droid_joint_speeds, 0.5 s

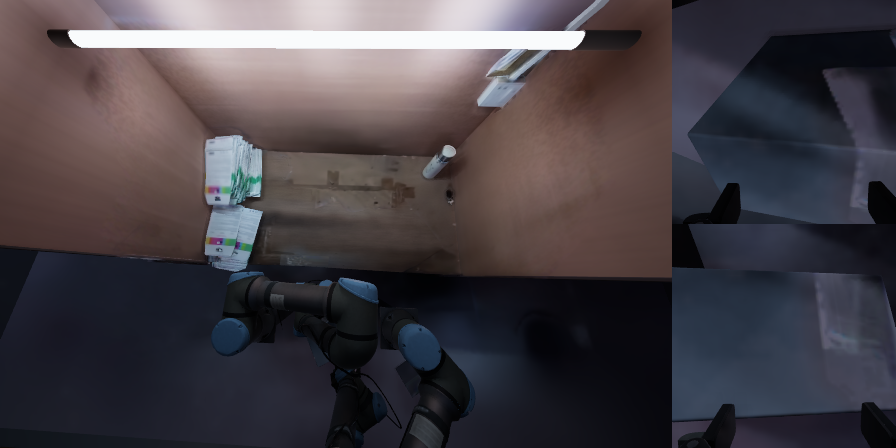R joints 222 -33 133 -176 -115 108, -225 -81 -251, 50 11 -86, 42 -90 13, 87. L joints -1 -18 141 -213 -124 -116, -19 13 -255, -53 1 -85, 36 -91 -23, 87. Camera 214 -48 895, 25 3 -97, 4 -100 -2

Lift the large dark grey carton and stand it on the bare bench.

[0.21, 0.30, -0.18, -0.21, -0.07, 0.17, 0.00, 0.01, 0.46, -0.17, -0.52, -0.10, -0.25, 0.00]
